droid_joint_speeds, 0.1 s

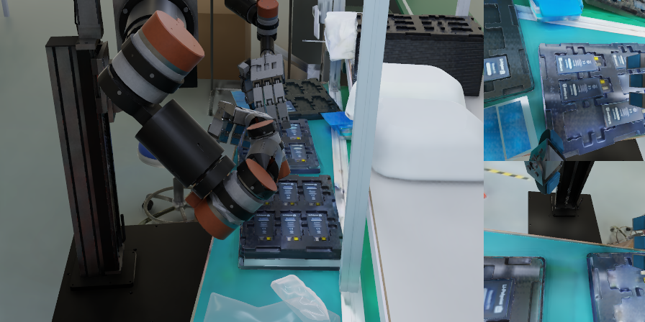R joints 136 -70 -1 92 -62 14 -57, 216 -86 95, -35 -19 -92, -52 -77 36, 137, tips -101 -34 149, -160 -196 130, -132 -216 127, -102 -232 126. L joints -147 -51 -6 94 37 38 105, 368 234 73, 23 15 -96, 38 -92 -5, 132, tips -104 39 146, -150 194 134, -121 212 132, -88 223 133. Torso joints 510. Base. Camera 131 -1598 872, 8 88 -47, 100 -9 0

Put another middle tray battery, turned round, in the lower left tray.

[-0.38, 0.42, 0.47, 0.10, 0.27, 0.47, -0.59, 0.02, 0.000, 0.000, 0.000, 0.000, 0.000, 0.000, 0.000, 0.000, 0.000, 0.000, 0.000, 0.000, 0.25, -1.10, -0.59, -1.54, 0.09, 1.70, 0.42, 0.15, 0.002, 0.022, -0.005, 0.043, -0.065, 0.027, 0.038, -0.063, 0.026, 0.042, -0.075, 0.023, 0.000, 0.000, 0.000, 0.00]
